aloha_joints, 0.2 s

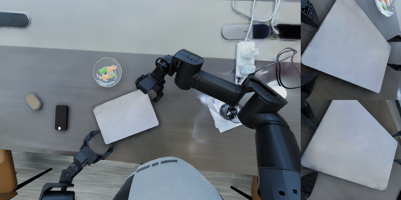R joints -31 -33 56 -88 5 5 72, 320 -21 6, -30 58 -76, 89 45 -1, 92. L joints 59 46 12 -122 8 6 -36, 185 236 14, 33 -62 -71, -88 -48 2, 92. Camera 290 -98 787, 0 7 -100, -35 -94 -6
[1.027, 0.801, 0.205, -2.137, 0.132, 0.107, -0.626, 1.00, -0.547, -0.579, 0.983, -1.531, 0.093, 0.087, 1.255, 1.00]

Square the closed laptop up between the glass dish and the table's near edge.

[0.930, 0.892, 0.238, -2.002, 0.167, -0.033, -0.795, 1.00, -0.445, -0.572, 0.956, -1.719, 0.073, 0.247, 1.137, 1.00]
